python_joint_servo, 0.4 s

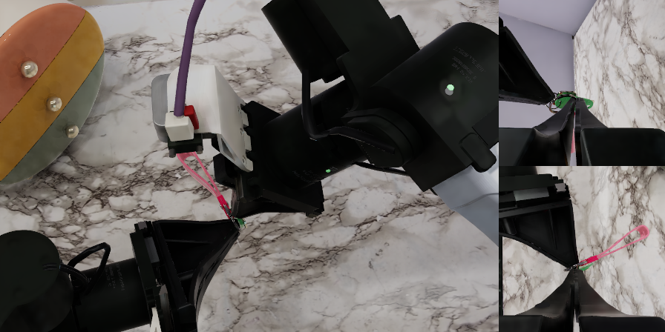R joints 33 111 121 -71 -40 -45, 310 2 264, -5 74 -67, 100 0 -8, 2. L joints -33 76 43 19 46 74, 290 15 229, 20 -96 -17, -46 6 -89, 4. Camera 142 0 754, 38 -2 -92, -10 -99 -2
right.servo_j([0.581, 1.937, 2.117, -1.248, -0.706, -0.777])
right.gripper.move(0.002)
left.servo_j([-0.569, 1.325, 0.743, 0.338, 0.797, 1.297])
left.gripper.move(0.004)

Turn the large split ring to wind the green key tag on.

right.servo_j([0.583, 1.935, 2.108, -1.244, -0.713, -0.773])
right.gripper.move(0.000)
left.servo_j([-0.627, 1.299, 0.680, 0.346, 0.630, 1.534])
left.gripper.move(0.000)
